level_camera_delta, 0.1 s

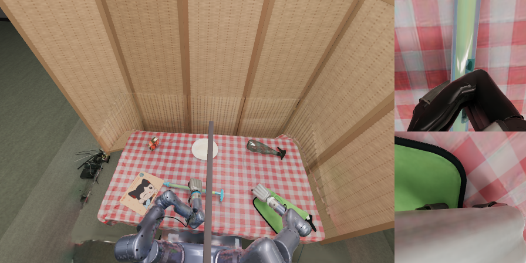R 429 1221 424, 13 98 12, -68 0 73, 34, tips -6 93 116, -20 122 143, -26 79 95, -37 81 73, -56 79 71. L 0 1208 450, 6 100 0, 15 -1 99, 17, tips 12 95 111, 31 115 136, 29 79 81, 42 79 68, 57 78 57. Camera 1232, 1 79 62, 100 -1 0

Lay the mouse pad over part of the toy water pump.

R500500500500500500506t500500500i500500500 L526496491502501503483t500500501i500500500
